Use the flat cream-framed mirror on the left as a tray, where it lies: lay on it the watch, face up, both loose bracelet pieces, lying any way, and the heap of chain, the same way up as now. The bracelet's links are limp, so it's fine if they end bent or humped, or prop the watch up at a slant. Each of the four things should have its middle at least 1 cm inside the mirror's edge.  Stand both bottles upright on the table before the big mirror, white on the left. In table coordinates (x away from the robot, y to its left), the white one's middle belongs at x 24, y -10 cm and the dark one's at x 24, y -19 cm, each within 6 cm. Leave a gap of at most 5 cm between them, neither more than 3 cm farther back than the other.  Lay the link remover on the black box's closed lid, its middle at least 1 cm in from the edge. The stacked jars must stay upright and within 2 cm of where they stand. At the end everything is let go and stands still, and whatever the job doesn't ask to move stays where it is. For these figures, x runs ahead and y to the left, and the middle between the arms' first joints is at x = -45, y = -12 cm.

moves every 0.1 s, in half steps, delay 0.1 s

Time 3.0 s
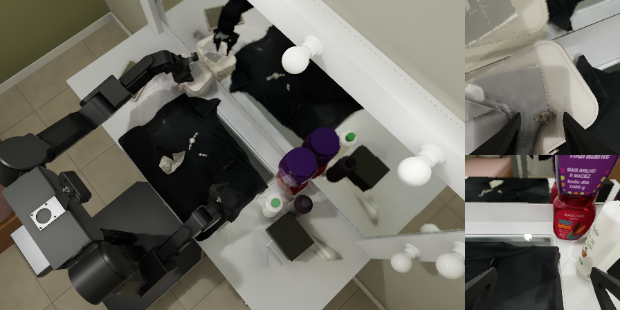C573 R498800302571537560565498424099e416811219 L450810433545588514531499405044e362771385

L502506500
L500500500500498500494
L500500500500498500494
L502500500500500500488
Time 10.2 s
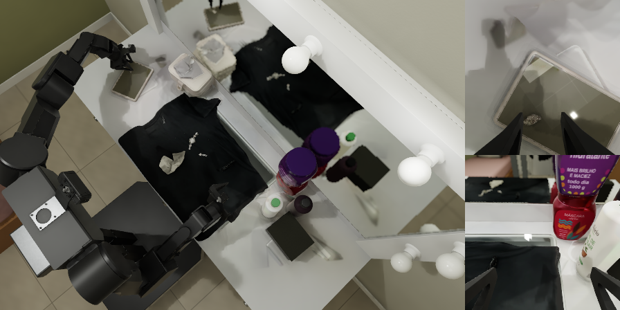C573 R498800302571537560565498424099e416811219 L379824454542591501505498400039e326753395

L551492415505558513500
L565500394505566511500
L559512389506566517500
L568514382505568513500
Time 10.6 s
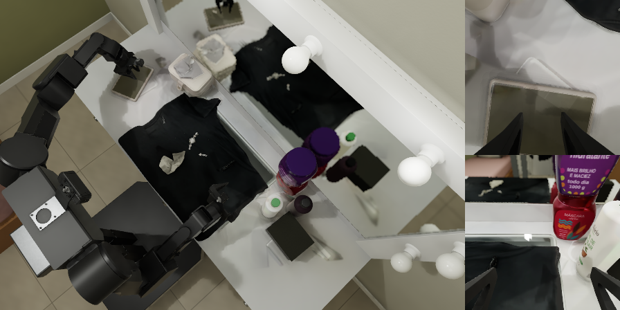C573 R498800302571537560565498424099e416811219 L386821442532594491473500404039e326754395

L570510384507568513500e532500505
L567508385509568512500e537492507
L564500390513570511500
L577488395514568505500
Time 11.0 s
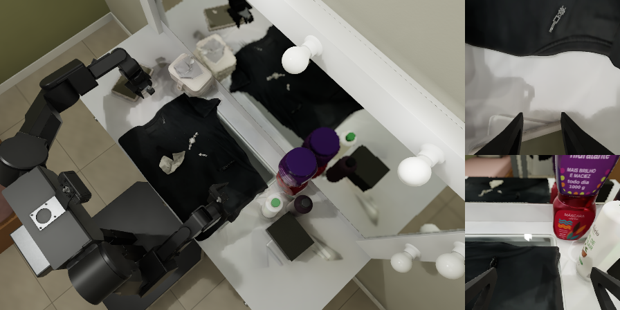C573 R498800302571537560565498424099e416811219 L399824417513598483429498430039e334756395

L578492390513566503500
L562504407511554502496e554490503
L548510427508544500500e547480507
L516520465509528504500
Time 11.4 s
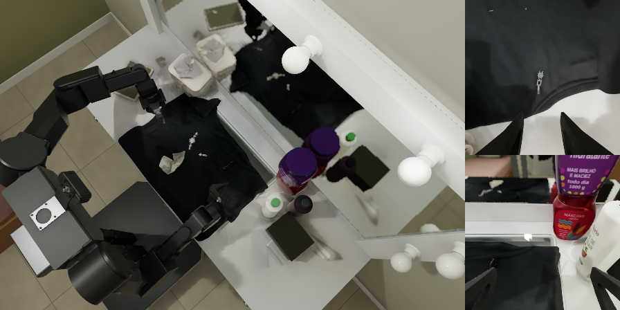C573 R498800302571537560565498424099e416811219 L413825398505599487407500464037e344757395

L511530477500512500500
L501526487500506502500
L496510491e505488505
L497504495e501486506
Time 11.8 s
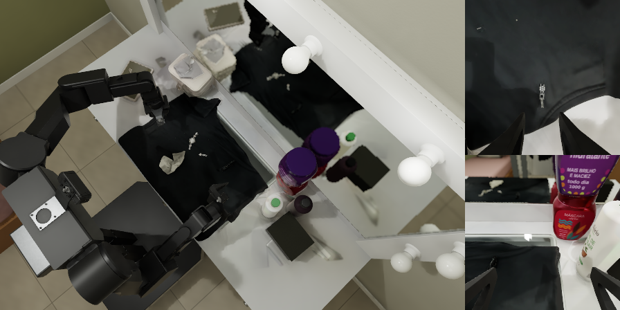C573 R498800302571537560565498424099e416811219 L415829394503599489404500472035e349756395

L493500506
L494498508
L494498508
L493500504
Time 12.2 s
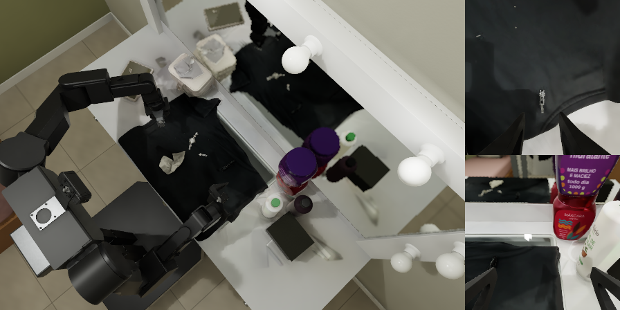C573 R498800302571537560565498424099e416811219 L416830393503599489404500473035e350755396

L495498503
hold
hold
hold
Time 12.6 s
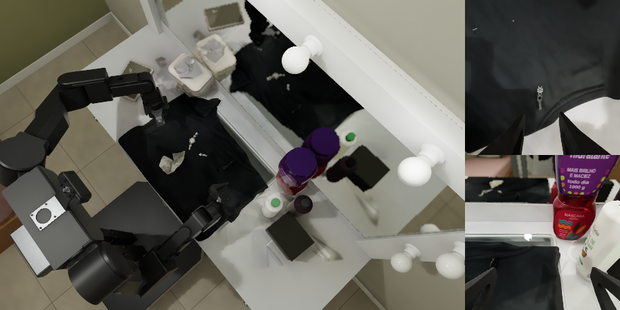C573 R498800302571537560565498424099e416811219 L415830394502599490404499472035e349755396

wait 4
L503520497
L505538495
L502546493
L503550487e526496498
L501542485e525490500
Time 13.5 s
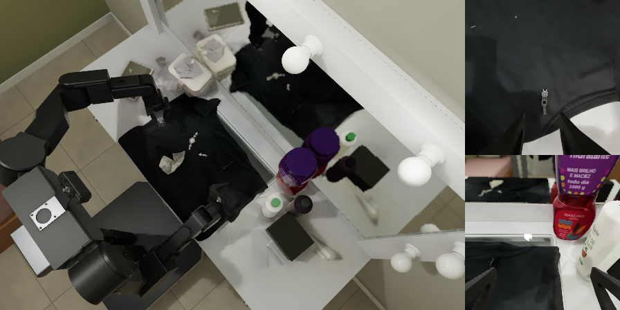C573 R498800302571537560565498424099e416811219 L416833395504599491404501472035e350755396

L493526498
L505514503
L508516500
L505522497
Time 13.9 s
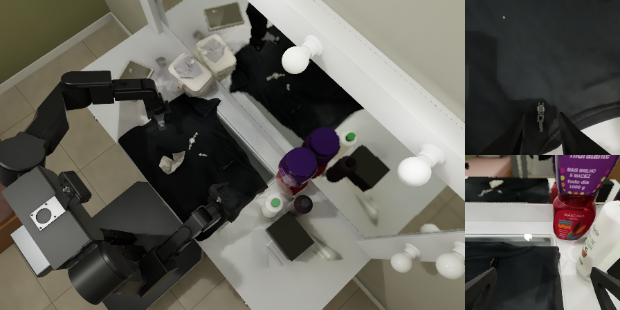C573 R498800302571537560565498424099e416811219 L415839394503599490404500472035e353754396

L505522495
L501516494499500502495e514496499
L499512494499500502495e510496500
L499512496500500502490
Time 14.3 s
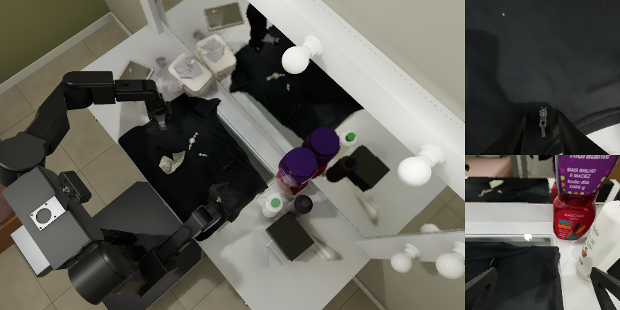C573 R498800302571537560565498424099e416811219 L416841394503599489404500473032e354753396

L501512494500500500490
L501512494500500500490
L501510494500500500490
L503508495500500500490
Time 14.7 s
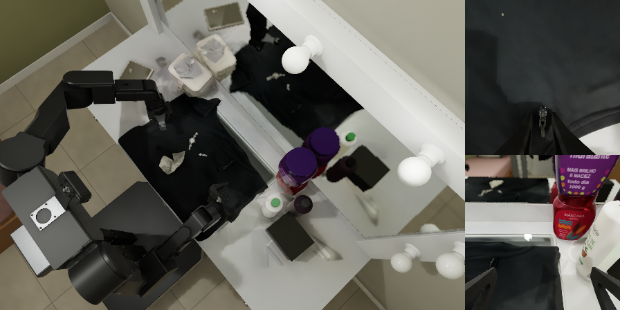C573 R498800302571537560565498424099e416811219 L416841394503599489404500473018e354753396

L501508494498500500492
L499508494499502502495
L501508496500500500495
L501508496500500500495
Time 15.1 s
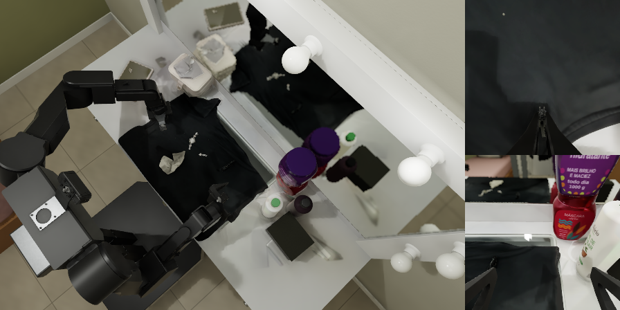C573 R498800302571537560565498424099e416811219 L416841394503599489404500473007e355753396

L502508493500500500495
L501508494500500500495
L502498493500500500505
L501486494
L500468492
L501454498
